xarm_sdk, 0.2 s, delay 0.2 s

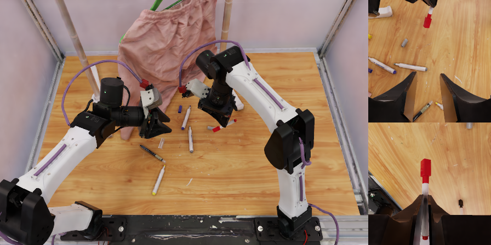R 291 -106 182, -10 15 -98, 92 -36 -14, 8. L 261 64 228, 18 -92 -35, -97 -22 6, 33. Camera -171 -9 979, 50 3 -86, 0 -100 -3
right.set_servo_cartesian([291.2, -106.0, 181.8, -171.7, -5.9, 68.0])
right.set_gripper_position(78)
left.set_servo_cartesian([260.8, 64.0, 228.1, 171.1, -69.2, -69.1])
left.set_gripper_position(325)

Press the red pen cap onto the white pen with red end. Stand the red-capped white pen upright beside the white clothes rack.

right.set_servo_cartesian([297.5, -160.7, 143.1, -176.7, 7.5, 77.2])
right.set_gripper_position(0)
left.set_servo_cartesian([269.1, 76.2, 185.2, 154.1, -55.8, -42.3])
left.set_gripper_position(330)
